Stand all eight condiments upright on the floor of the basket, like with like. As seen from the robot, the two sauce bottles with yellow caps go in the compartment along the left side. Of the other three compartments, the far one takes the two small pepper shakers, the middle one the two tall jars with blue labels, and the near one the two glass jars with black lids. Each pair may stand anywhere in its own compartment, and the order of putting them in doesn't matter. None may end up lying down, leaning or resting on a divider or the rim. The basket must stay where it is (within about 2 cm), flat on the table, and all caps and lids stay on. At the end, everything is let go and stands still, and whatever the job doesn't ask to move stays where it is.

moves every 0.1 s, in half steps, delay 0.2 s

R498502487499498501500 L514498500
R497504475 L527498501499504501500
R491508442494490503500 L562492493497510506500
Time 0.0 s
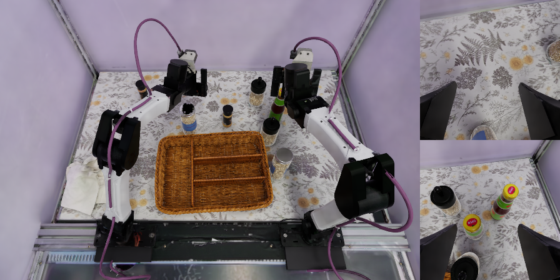C560 R571676413523540589597491479085 L486700436533549581594487470086

R489502413492484506500 L596486486496518510500
R481494383488474510500 L622470459495528514487
R473492366482466513500 L628464432495536520487
R467508358475458512500 L601476400492538523490
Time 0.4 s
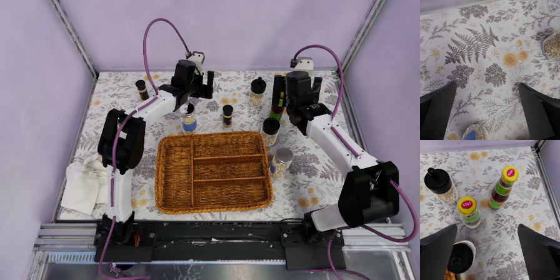C560 R571679402519546587598491484085 L497701433536553577593489464083

R465528354466454509500 L573490385494538524500
R465546351459450505500 L535508393493532521500
R465552348458450501500 L512506404498526517500
R469558352459452500500 L500492439503518508500
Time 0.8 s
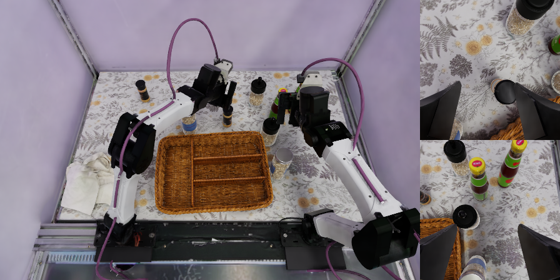C560 R567679379498556583600497505085 L513706414543564563584498445073

R472562355463456498500 L498482470507512501500
R474564376469462498500 L505470491510508496500
R475564396473468496500 L508460500510506493500
R483554431480476498500 L511452503511506491500
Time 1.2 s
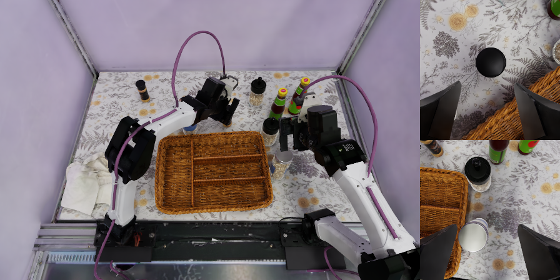C560 R565685361485567573598499521085 L511711408542569560581501442073

R488544458486484498500 L511448505512506490500
R492526479493490499500 L513448504512506490500
R493514490496492499500 L513448504512506490500
R491504495500492500500 L511452503511504491500
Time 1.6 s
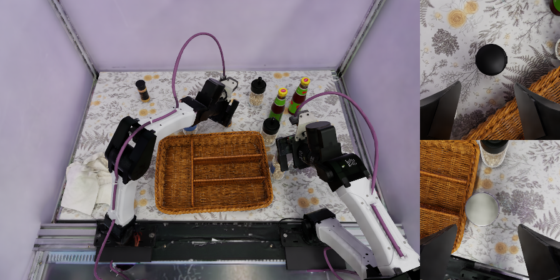C560 R564692353480572566596500528085 L511711408543568560581501441073

R493500496500492500500 L507464504508502494500
R493498496500492500500 L504484501
R493500496500494500500
R494498497 L499512499
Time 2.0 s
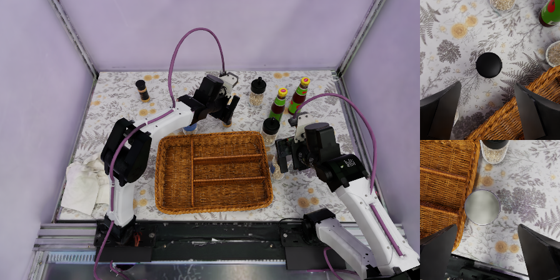C560 R563692352480572566596500529085 L513703409546563563580500440073

R496498499 L497512500
L497510500
L500510500
L500510500
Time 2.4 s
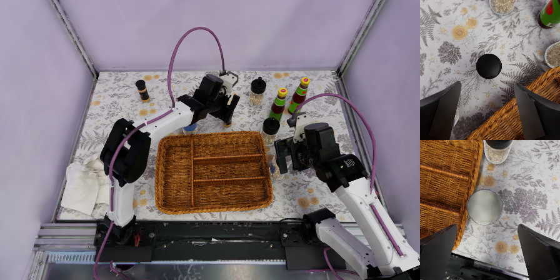C560 R563692352478573565595500531085 L513703409546562563580501440073

L499510499
L497510500
L499510499
L499510499
L500510500
L497510500
L497510500
L500508500
L500510500
L500508500
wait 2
L501494501
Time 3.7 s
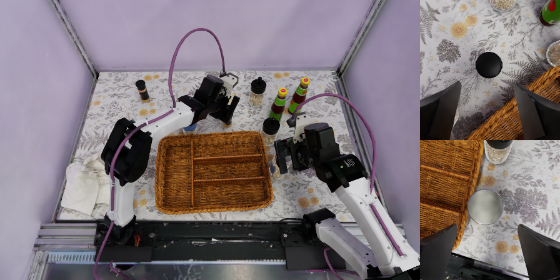C560 R563692352478573565595500531085 L512705409546564562580501440073

L500494503
L506508508
L512524517
L525552529
L535568542
L536552543506502494500
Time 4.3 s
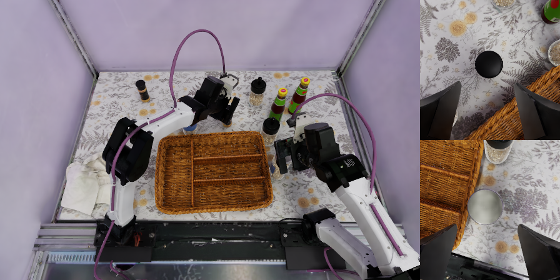C560 R563692352478573565595500531085 L513710409545566560580501440073

L534524540510502493500
L528486532512502490500
L528462529514500488500
L522458526514500488500
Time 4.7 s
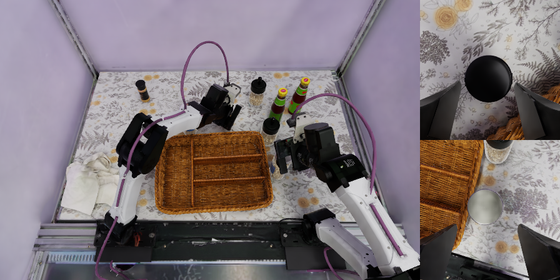C560 R563692352478573565595500531085 L515722412543569558580501440073

L517466519511500491500
L515472517510500493490
L513474515508500494490
L512476514508500494484
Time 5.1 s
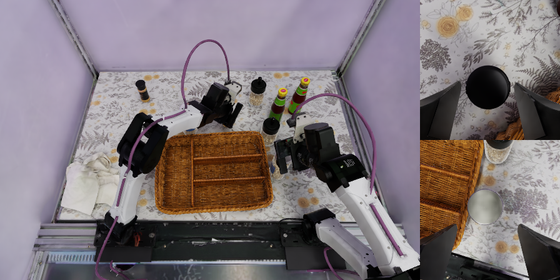C560 R563692352478573565595500531085 L516721413544567560580500440071

L509480511506500494490
L504490504503500497460
L501496501501500499460
L500486500500500500460
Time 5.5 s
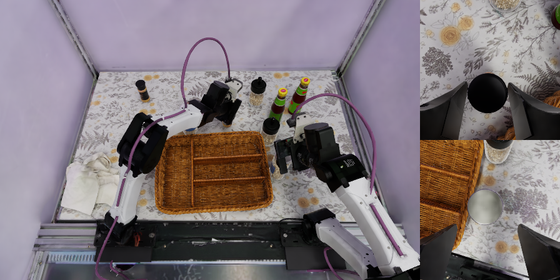C560 R563692352478573565595500531085 L518718415546564562580500440045

L500474500500500500461
L500438500500500500461
L500404500501500499461
L499376499
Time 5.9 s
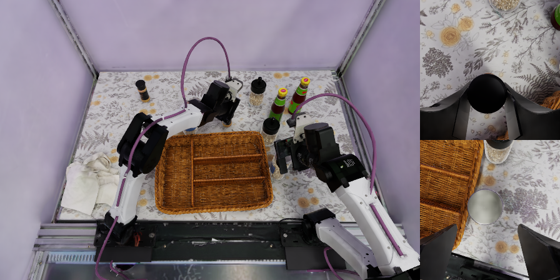C560 R563692352478573565595500531085 L518717415546564561580500440040

L496360493
L493374487
L490390485
L487422482
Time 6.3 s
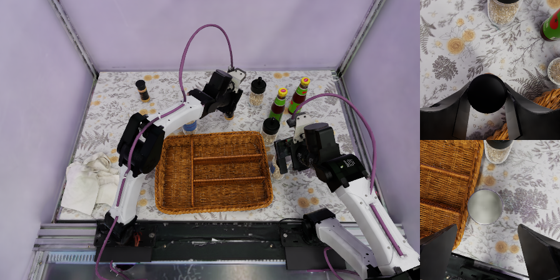C560 R563692352478573565595500531085 L520704417546564562580500440040

L487446482
L487456482
L491454486
L493450490
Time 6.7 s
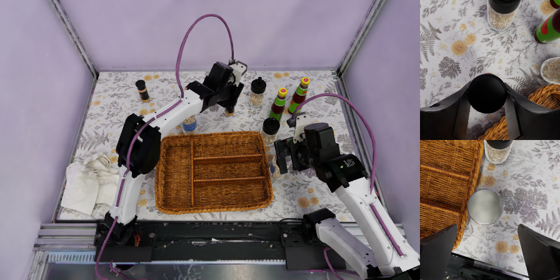C560 R563692352478573565595500531085 L519700416545565561580500440040

L496450493506502497490
L498458496504502496490
L500476500
hold
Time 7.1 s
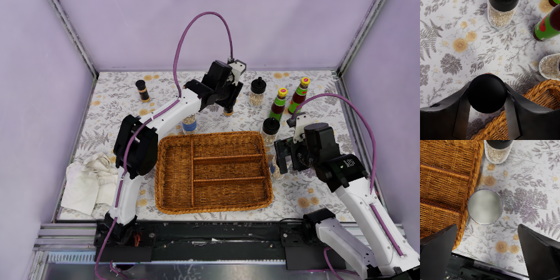C560 R563692352478573565595500531085 L518694415546564561580500440040

L500514500
L500516500
L499516501
L500514503
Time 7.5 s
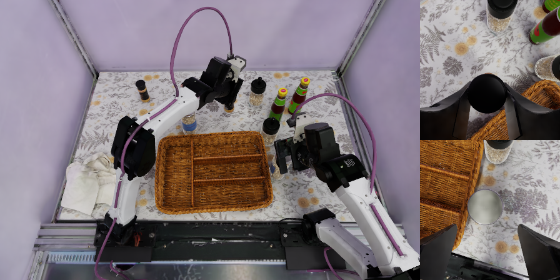C560 R563692352478573565595500531085 L519692415547563562579500439040

L500514503
L499514504
L499514504
L499512504
L500512503
L501512501
L501512501
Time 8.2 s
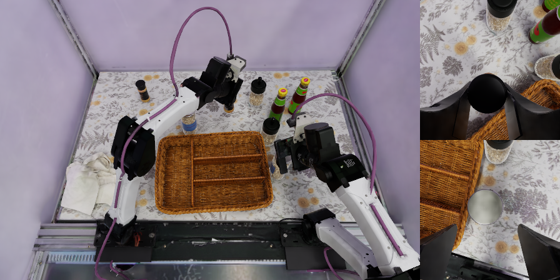C560 R563692352478573565595500531085 L518692415547563561579500439040

L501512501
L501510501
L501506501
hold
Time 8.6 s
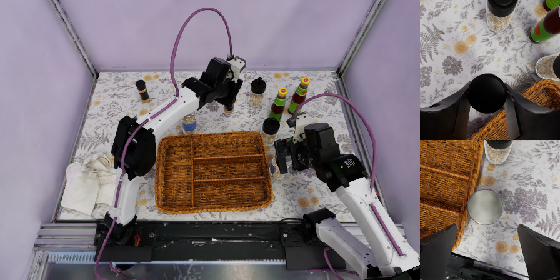C560 R563692352478573565595500531085 L518694415547564561579500439040

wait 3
R497514503 L498488493
R495528509 L497478489
R489562520500498500500 L486462462
R485596530 L477446434
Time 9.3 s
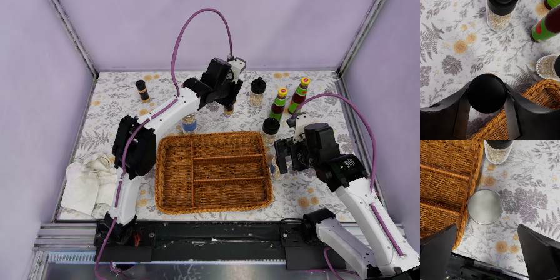C560 R562692352478572565595500532085 L518694415547564561579500439040

R484612534 L460448388503506500490
R483604539500498500500 L444446356504508498490
R484570537506498503500 L446464342506514497490
R487544534510500504500 L458480355510514493490
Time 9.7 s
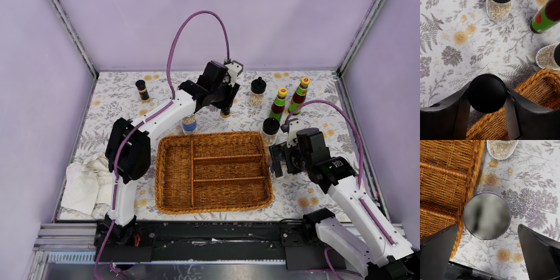C560 R561707355478575562594500533085 L512693403546567558579500438040

R491524524510500504500 L469500388510512493490
R493514516509500503500 L474520409506510494490
R499516507 L484516438504508496490
R500520500 L490510455506506494490
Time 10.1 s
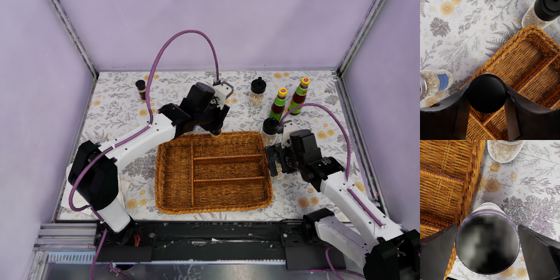C560 R559711359477573564594500534085 L505692383550566556574500433040

R503522497497500500494 L498496473506504494490
R503524494497500500494 L501490482506502494490
R503522494496500499490 L505494491507502493490
R503512497499502499494 L507504496508502491490
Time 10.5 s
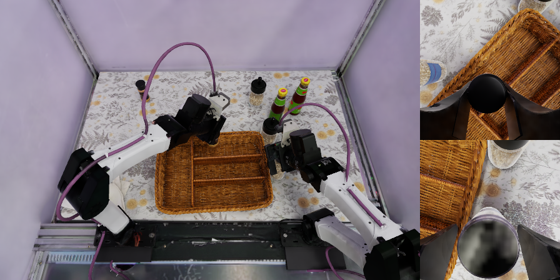C560 R559712359477573565594500534080 L504695379551566556573500432040

R501502501500502500460 L506534494508502491490
R500498503501500501460 L504560493507502493490
R500488500500500500460 L504580490506502494490
R500476500500500500460 L507586493504502496490
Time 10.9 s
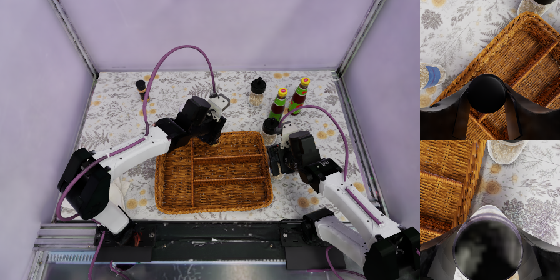C560 R559713359478573564594500533058 L504701379553563557573500432040

R500440500500500500460 L510582496
R500404500500500500460 L507578496
R497370503 L503562491501500499490
R495348511509500503490 L501548490500500500490
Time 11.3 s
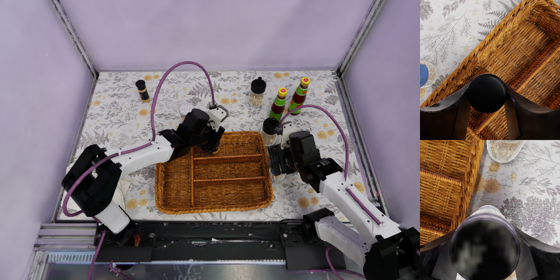C560 R560711357479576561594500533058 L504712379553563557573500432040

R497376509507500504490 L504528490
R500412500 L501520490
R503452494 L498518487
R503468494 L495520487
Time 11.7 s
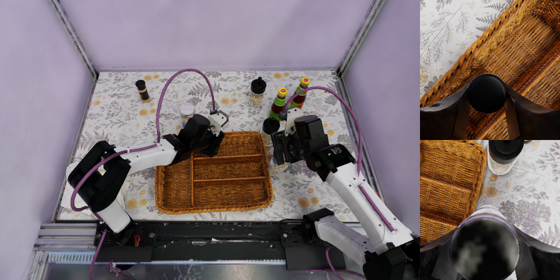C560 R559693360477573564594500534058 L504716379554562557572500431040

R499468501 L494522486
R496462507509500503490 L493522485
R495458511510500504490 L493520487
R495456514511500505490 L493516490
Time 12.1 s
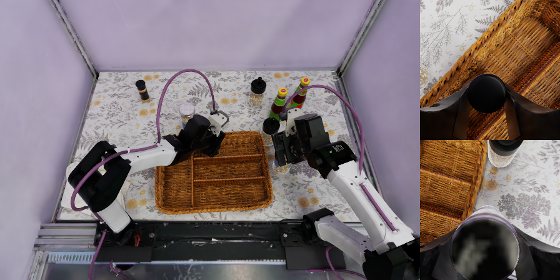C560 R559695357479577560594500534058 L505716379554562557572500431040

R498460514511500505490 L490516490496498504490
R496474510509500503490 L490516490493498504490
R499490504 L491516489493500504490
R499496501 L491516489493500504490
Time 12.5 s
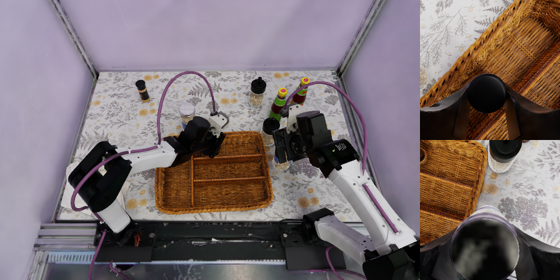C560 R559690359477574563594500534058 L505716379555560558572501431040

R500496503 L491516489493500504490
R499496501 L490516490493498504490
R500496503 L490516490493498504490
R500496503 L490516490493498504490
R500496503 L490514490493500504490
L490514490494500506490
L490514490494500506490
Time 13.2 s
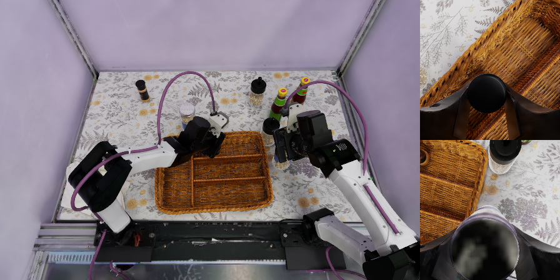C560 R559690358477574563594500534058 L505716379554560558573501431040

L491514489494500506490
L490514490494500506490
L491514492496500504490
R493490502 L491506492496500504537
R486482500 L491500492494500506537
R470480499 L491500492494500506535
R459488497497498500490 L509478505
R443504493493490499490 L508462497504504496500
R436516492491482497490 L504448493504506496500
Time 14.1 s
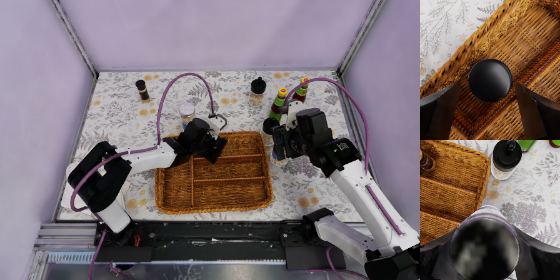C560 R553685359474571565593500537058 L502719377551565557574501433076

R425520492493472496490 L492412482504506496500
R415518494497462497490 L485380472506506494500
R419516498500462500490 L481354479507506493500
R424514499501464501490 L487332496514504488500
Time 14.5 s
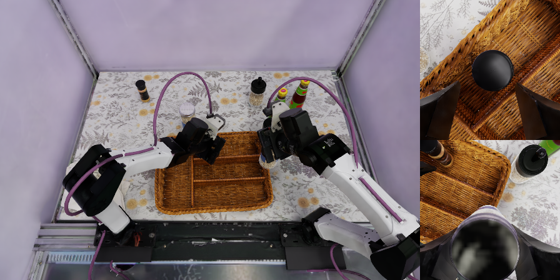C560 R544687358468574559588500548058 L498716373548569554575500433076

R441510499501472501490 L487328537518498487500
R453510497501478499490 L478336564519492485500
R472506498501486499490 L452362606520480488507
R482504499501490499490 L437382630520472491507
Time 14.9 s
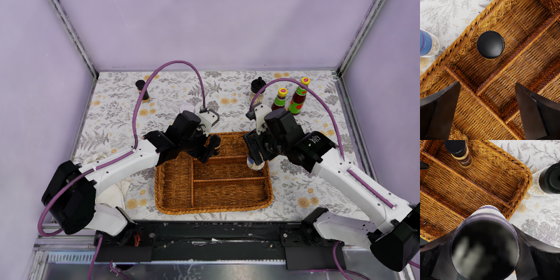C560 R535689357460574554581500559058 L493700371547570554576499435076

R489502500500492500490 L437408642521470492508
R490504499499494499490 L441432646521470492500
R491504497499494499490 L458464626521478492500
R493506499 L470478610524482492500
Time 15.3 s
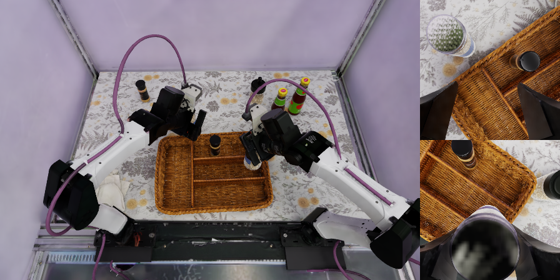C560 R534689358458573554579500561059 L480693386536571561587498451084

R490514502500494500490 L494470588528490491500
R487520505503496503490 L509460578534496491500
R489548506504498504490 L514452566534498491500
R494578503 L513450559531498491500
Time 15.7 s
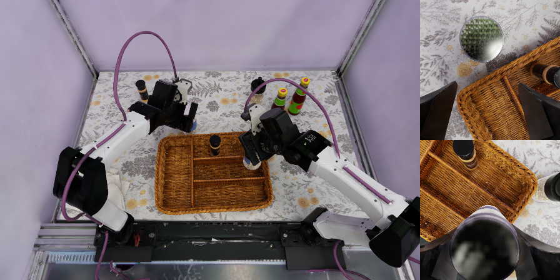C560 R532689358457572554578500562059 L474698393530573561591499458084

R501610496 L513448556531498491500
R505614491 L513446553528500491500
R501596496 L513448553528500491500
R499580499 L513446553528500491500
